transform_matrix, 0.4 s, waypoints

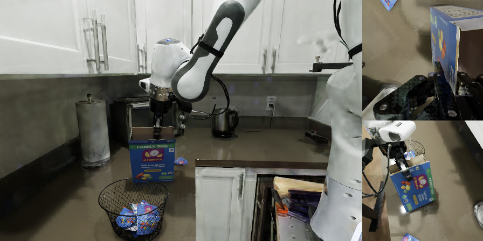R 568 -138 218, 27 -28 -92, -38 85 -37, 13. Camera 204 519 447, 36 -90 -23, -93 -37 0
matrix: -0.886 -0.376 0.270 0.568 -0.446 0.849 -0.282 -0.138 -0.123 -0.370 -0.921 0.218; gripper: 0.013

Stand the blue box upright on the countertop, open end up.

matrix: -0.899 -0.421 0.116 0.594 -0.420 0.907 0.038 -0.187 -0.121 -0.015 -0.993 0.209; gripper: 0.018
